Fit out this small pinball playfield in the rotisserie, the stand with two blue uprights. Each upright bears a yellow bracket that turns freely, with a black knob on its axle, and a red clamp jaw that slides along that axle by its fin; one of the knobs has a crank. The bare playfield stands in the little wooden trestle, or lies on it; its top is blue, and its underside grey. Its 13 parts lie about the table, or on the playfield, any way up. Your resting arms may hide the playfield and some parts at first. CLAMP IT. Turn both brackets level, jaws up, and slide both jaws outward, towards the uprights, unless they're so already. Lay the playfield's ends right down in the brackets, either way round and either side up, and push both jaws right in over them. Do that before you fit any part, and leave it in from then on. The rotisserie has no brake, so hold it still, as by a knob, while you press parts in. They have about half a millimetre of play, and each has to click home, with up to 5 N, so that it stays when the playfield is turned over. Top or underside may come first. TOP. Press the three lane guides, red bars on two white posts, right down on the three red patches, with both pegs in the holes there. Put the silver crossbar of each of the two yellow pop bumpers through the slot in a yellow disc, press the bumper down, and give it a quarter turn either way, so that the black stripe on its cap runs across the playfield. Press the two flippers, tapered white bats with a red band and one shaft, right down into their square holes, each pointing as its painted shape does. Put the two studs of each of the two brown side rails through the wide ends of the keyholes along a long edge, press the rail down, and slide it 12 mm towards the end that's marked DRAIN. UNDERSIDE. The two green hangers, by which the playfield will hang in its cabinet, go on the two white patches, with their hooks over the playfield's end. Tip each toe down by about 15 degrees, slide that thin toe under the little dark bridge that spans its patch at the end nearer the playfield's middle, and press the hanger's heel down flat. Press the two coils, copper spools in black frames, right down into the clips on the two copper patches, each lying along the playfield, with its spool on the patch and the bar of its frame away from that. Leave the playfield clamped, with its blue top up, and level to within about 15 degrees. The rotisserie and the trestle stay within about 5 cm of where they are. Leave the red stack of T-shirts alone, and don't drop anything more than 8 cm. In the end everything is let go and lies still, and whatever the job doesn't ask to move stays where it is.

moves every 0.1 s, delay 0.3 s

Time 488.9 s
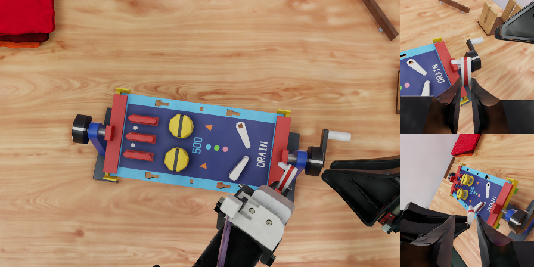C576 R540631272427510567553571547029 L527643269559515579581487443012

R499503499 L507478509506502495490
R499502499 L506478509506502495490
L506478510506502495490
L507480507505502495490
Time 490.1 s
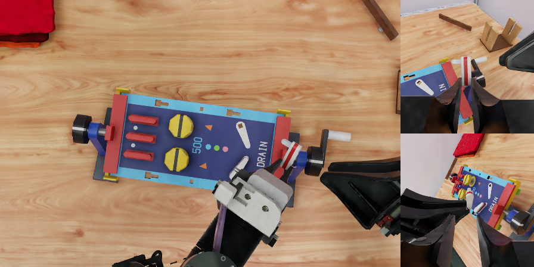C576 R540631271426509567552571548029 L529636274559506580580487442012

hold
hold
hold
hold
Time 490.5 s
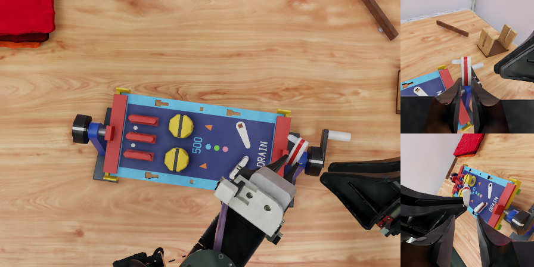C576 R540631271426509567552571548029 L529635274561504579579487440012

R495500507499501501500
R491499513
R491498516499503501500
R494495519501505501500
R497489519504506501500
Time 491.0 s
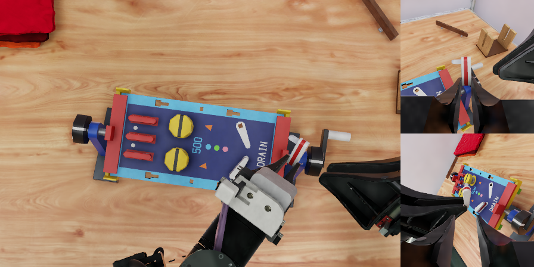C576 R537633271423511563550572548029 L529635274561504579579487440012

R497487518506506501500
R499484515507505501500
R499483515507505501500
R499484515507505501500
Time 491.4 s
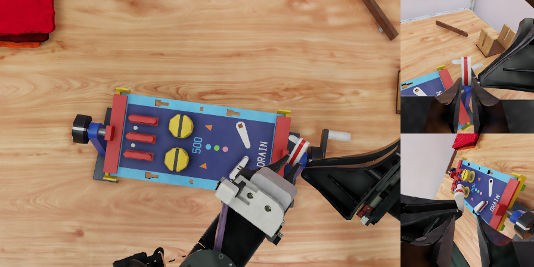C576 R534636274424514563550575544029 L529635274561504579579487440012

R497484515506504501500
R496483515507504501500 L501501498
R498482513507503501500 L502501497
R499482511507503501500 L503500497
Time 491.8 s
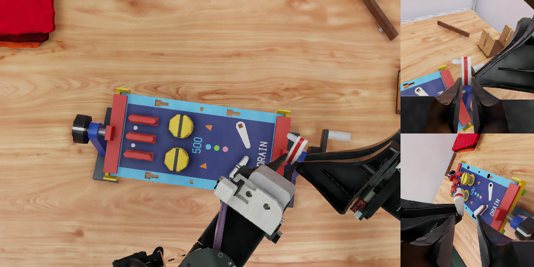C576 R533636276425513565551574544029 L528635275559505581580487442012

R501481509506503501500 L504499496
R501482509506503501500 L504499495
R501482509506503501500 L505498495500503498490
R501482508506503501500 L505498495500503499490
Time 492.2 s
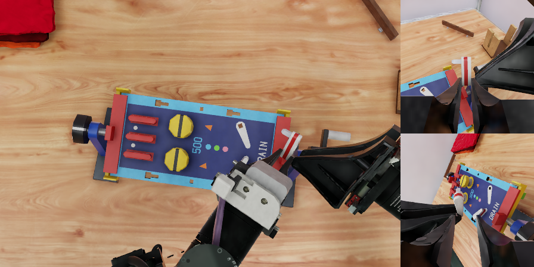C576 R532637277425514565551574544029 L527635276558505582581488443012

R501483508506503501500 L505498495
R501484507505503501500 L505499495500503499490
R501489504504502501500 L505499495500503499490
R501497501
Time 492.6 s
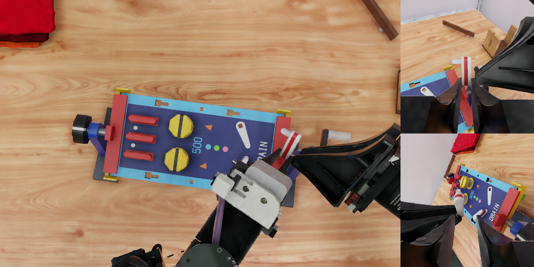C576 R532635278426513566552573544029 L527635276557505582582489443012

R502505499 L493500509500495499490
R501507498 L491500511500493500490
R501507498 L492501509500494500490
R501507498 L493502508500495501490
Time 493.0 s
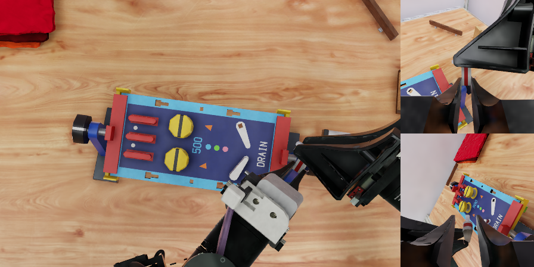C576 R532631280427508568551572547029 L531635272565504576576487436012

R501507498 L494502507500496500490
R501507498 L495502506500497501490
R500507497 L497502504
R500507497 L499502501
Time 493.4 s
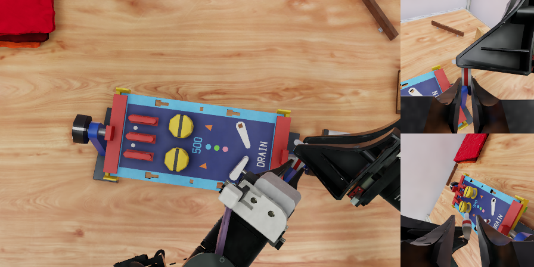C576 R532631280427508568551572547029 L530634273562504578578487439012

R500507498 L500502499
R500506499 L500502499
R500504499 L500502499
R500503500 L500502499
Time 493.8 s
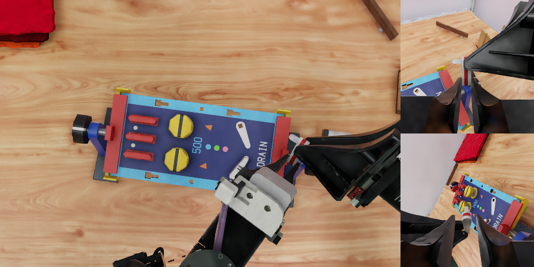C576 R532631279427508568551572547029 L529634274561504579579487440012

R500502500 L501502499
L500502499
L500502499
L500502499
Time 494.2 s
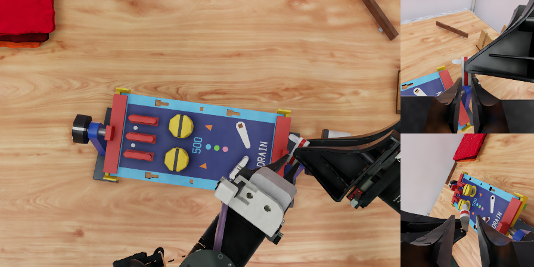C576 R532632279427509567552572546029 L529634274561504579579487440012

L500502499
hold
R500499501
hold
R501498501
R501496501
R501496501
R501495501
R501493502
R501493502501500500471
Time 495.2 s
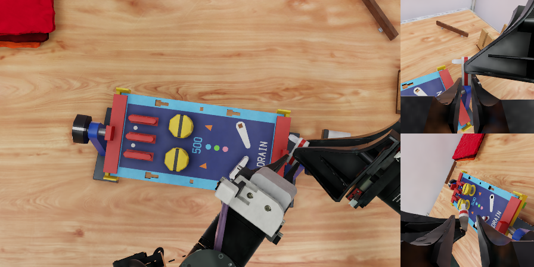C576 R532633279427511567552573545029 L529635274561504579579487440012

R501493502502500500471
R501492502502500500481
R502492503502500500489
R502492503502500500489
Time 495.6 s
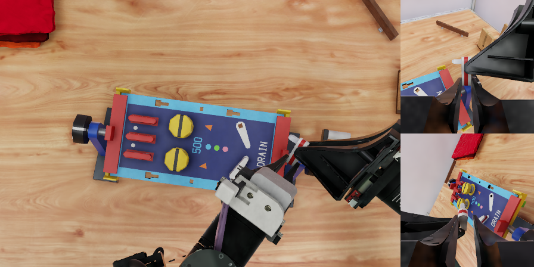C576 R532633278426511566551573545012 L529635274561505579579488440012

R502493503502501500489
R502493504
R502493503
R501493503
R501494502
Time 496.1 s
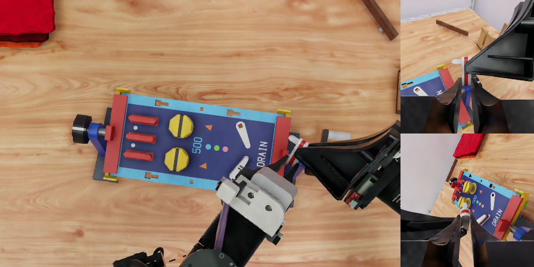C576 R532633278426511566551573545012 L529635274561505579579488440012

R501494502
R501495502
R501495502
R501495502
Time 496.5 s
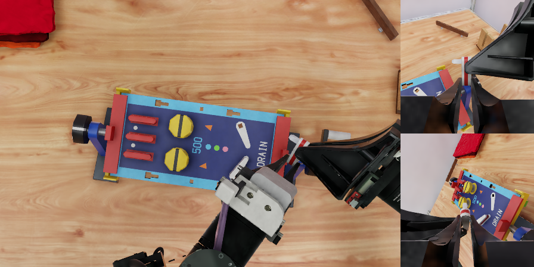C576 R532633279426511566551573545012 L529635274561504579579487440012

R501495502
R501495502
R501496502
R501496502
R501496502
R501496502
R501497502
R501497502
R501497502
R501497502
R501497501
R501497501 L500502500
R501497501 L500502500
R501497501 L500502500
R501498501 L500502500
R501498501 L500502500
R501498501 L500502500
R501498501 L500502499
R501499501 L500502500
R500499501 L500503500
R500499501 L499503500
L500502500
L500503500
L500502500
L500503500499500501515
L500502500499500501515
L500503500499500501514
R495508494496495499490 L501495500501500497500
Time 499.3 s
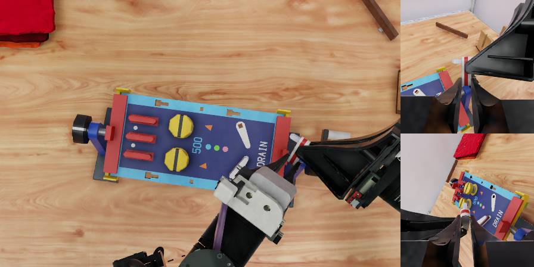C576 R533631280427509568552572546012 L529635274561505579579488440018

R492519489491492499490 L502488500502500494500
R491522488489492499490 L503486501502500493500
R492521489489493499490 L502486501502500493500
R493519489490494499490 L495487492502500494500
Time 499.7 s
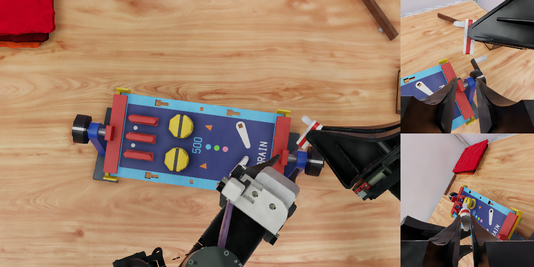C576 R534626282431503572554569549012 L529638274560510579580491440026

R495516492492495499490 L488490482501500495500
R497512494494497499490 L479492473501500497500
R499508497496498499490 L475487468501499496500
R500504498 L473479471502499503500
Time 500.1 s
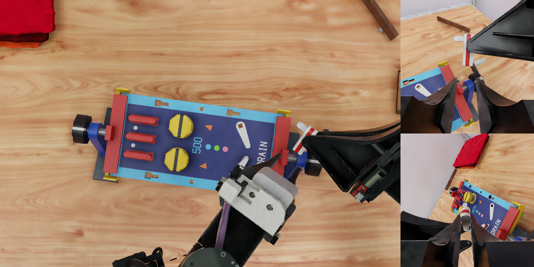C576 R533629281428507569552571547012 L528638273561508579579490440026

L471478475502499510500
R496501503498501493490 L470480483503500520500
R493502506496501486490 L469487488503501528500
R490502509494501479490 L467491492503502533500
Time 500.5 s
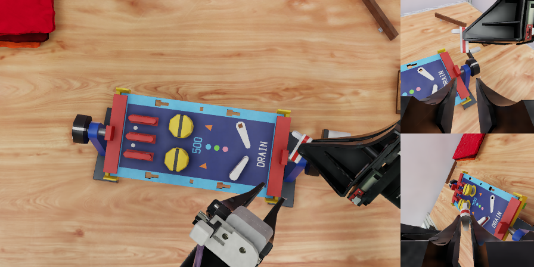C576 R533632279426512567552573545012 L520632261563507577577490437026

R491504512493502475490 L464491492503503535500
R495512512491503473490 L457493490503504536500
R498518511490504472490 L452493488503505535500
R502518508492504477490 L461498490503504529500
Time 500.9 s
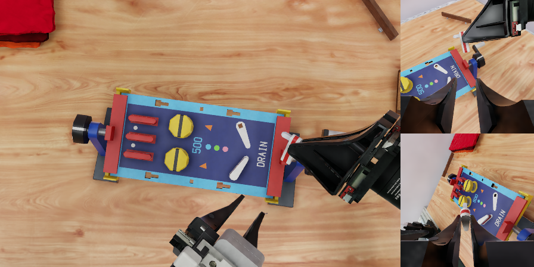C576 R528630280426523563558568544012 L513626259562517576577506436026

R502516508493504476490 L459499491502506529538
R502513508493504476490 L457498492502507530538
R502508508495503480490 L464498494501506525528
R501507508495503479490 L466492495500507525500
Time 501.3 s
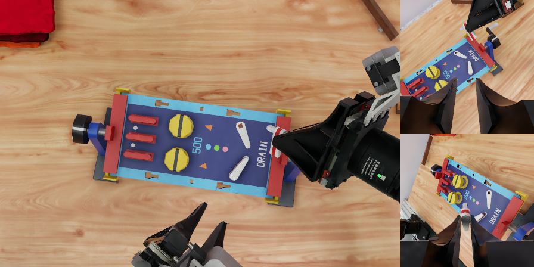C576 R524634282434547559573557538012 L501623255559532574569527433049

R502510507494503477490 L468493496499509526500
R498508509493502473490 L472493500498511530500
R497508510492502472490 L474494503497512531500
R500510509492502470490 L481498505494514532500
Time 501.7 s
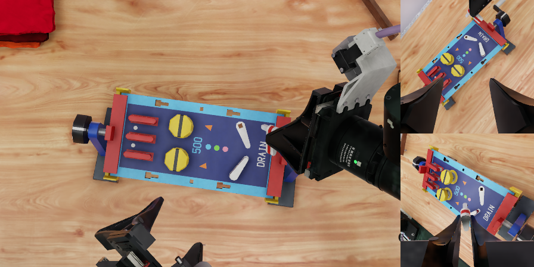C576 R522635284442560555581547535012 L494620253558541570559538429063

R503511507491502470490 L486502505492516532500
R505511506491502469490 L488502505489518530500
R505510505491502469490 L488502504487520527500
R506511504491502469490 L484502504485521525500
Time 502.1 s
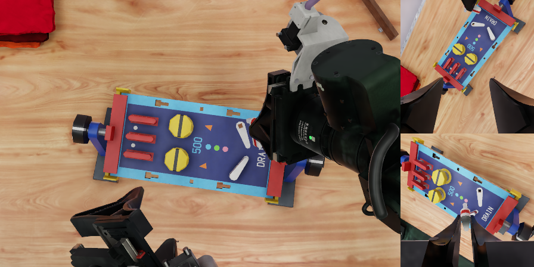C576 R516636287459578547590527533012 L489615257552559562540548422063

R506513503490502468490 L479502504483522523500
R510519501492502472490 L469504506483521520500
R512526499494502477490 L460505506483520517500
R516526496496502482490 L459507502484518513500
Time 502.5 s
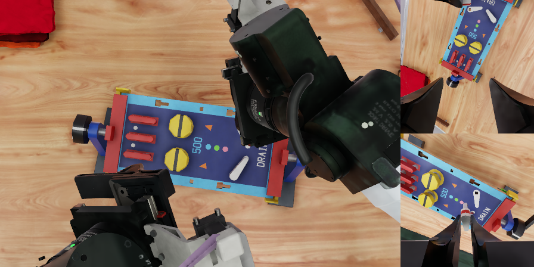C576 R512639290476588541594511533012 L486613261547573550522545413063

R514520498497502486490 L458505498487516509500
R512520500497501488490 L459505496489515505500
R510523500496501488490 L456505496490514502500
R509518500498501490490 L468501493493512501500
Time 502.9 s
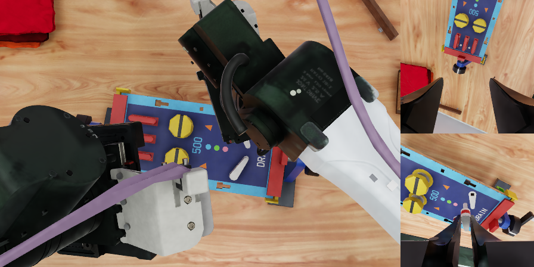C576 R512645290490593535595498533012 L474613267542584536509535407063

R509510500500501492490 L469502492494512497500
R509503500501501494490 L469503492495513494500
R509501500501501495490 L464506496494512491500
R509501500501501495490 L472518503493512492500
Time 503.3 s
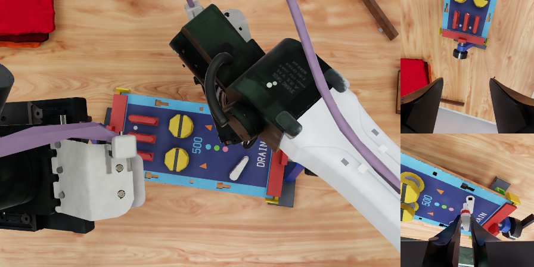C576 R512651290495595531594494533012 L462615270541587528503530405063

R509501500501501495490 L490528506491515491500
R508501500501501495490 L503536511489517491500
R506501499501500496490 L507528509490514492500
R504502499 L507529513492511492500
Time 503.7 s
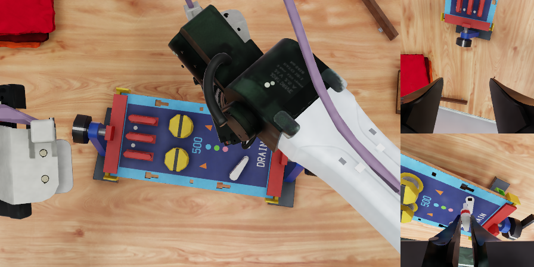C576 R513651290496595531594493532012 L450618274547585526502528404063

R502502499 L508529513493509491500
R501502499 L508534516492509490500
R501502498 L507528513493507491500
L506531513493506490500
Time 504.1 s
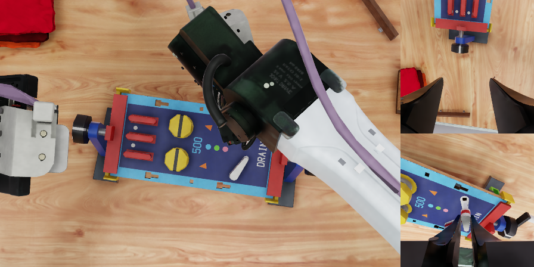C576 R514651290499594533594490532012 L450628279553584514493520402063

L505532510494506489500
L504534511493506488500
R498497501 L504530509493505490500
R498498501 L504527506494504490500
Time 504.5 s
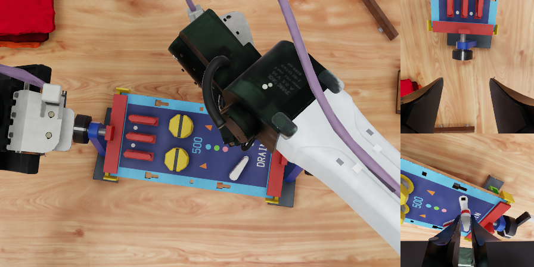C576 R515652290500595532594489532012 L450638284557582507490516402063

R498498501 L505521502495504490500
R499498501 L504518499495503490500
R499498501 L504517499494503490500
R499498501 L504516497494502491500
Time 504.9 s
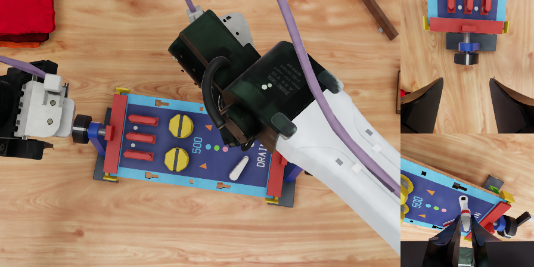C576 R515652290500595532594489532012 L449648289562578502488512402063

R499498501 L505513496494502492500
R499498501 L505510495494501492500
R499498501 L505509495494501493500
R499498501 L504509494494501493500
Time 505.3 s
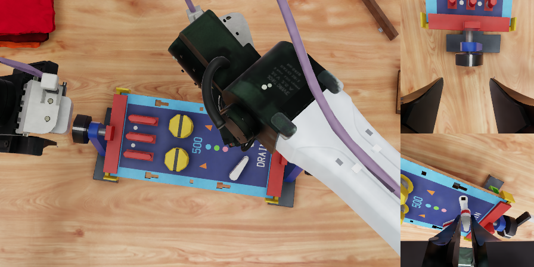C576 R515652290500595532594489532012 L449653290564576501487512402063

R499498501 L503510493493501493500
R499498501 L504508492493501493500
R499498501 L504505492494501493500
R499498501 L505502491494501494500
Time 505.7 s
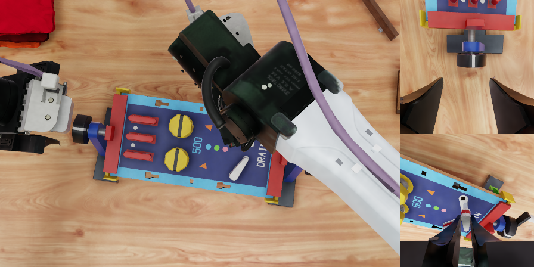C576 R515652290500595532594489532012 L449656292566575500486512402063

R499498500 L505500490494500494500
R499498500 L505500490494500495500
R499498500 L505500490494500495500
R499498500 L504501491494500495500
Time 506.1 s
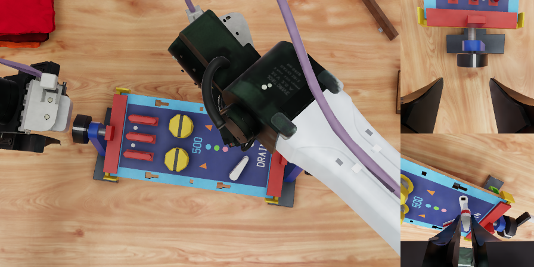C576 R515652290500595532594489532012 L449656292567574499486512402063

L503501491495500496500
L501501492495500498500
L501500494497500499500
L500499497
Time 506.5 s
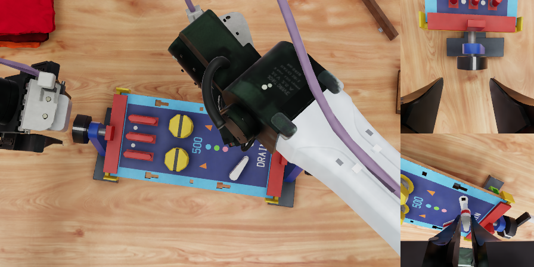C576 R515652290500595532594489532012 L450657291570572498486510401063

hold
hold
hold
hold
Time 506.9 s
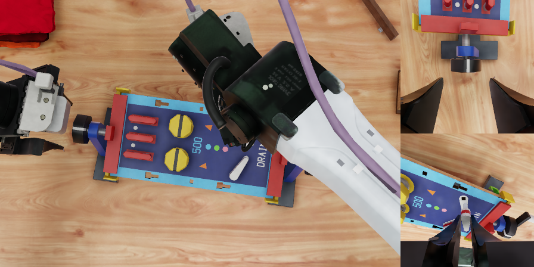C576 R515651290500595532594489532012 L450657289571571496486507401063

R499502501 L505505501
R499504501499500499490 L509509501
R498505502 L512513501
R498506502 L512511503
R499506501 L512508505
R499508501 L511506506503499501500
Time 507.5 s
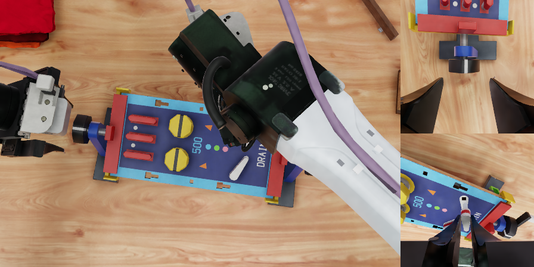C576 R514651290499595533594489532012 L451659288571571494486506401063

R499508500 L510506506
R500508500 L510507505
R500508501 L510506504
R500508500 L509505505
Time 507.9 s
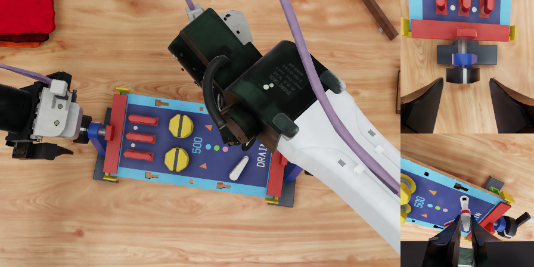C576 R514651290499595533594490532012 L453661289571571494486506401063

R499507500 L507503505
R500507500 L505500505
R500507500 L503500505
R500504500 L502499504
